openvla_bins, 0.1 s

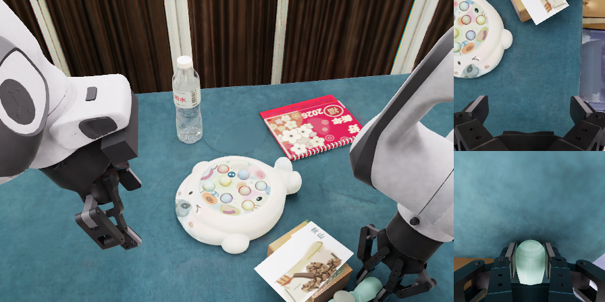R 249 227 663, -30 80 53, 56 59 -58, 29. L -123 80 514, 32 62 71, 15 71 -69, 85. Camera 665, -2 -69 -72

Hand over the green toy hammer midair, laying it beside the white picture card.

128 128 128 128 128 128 15 128 128 128 128 128 128 255
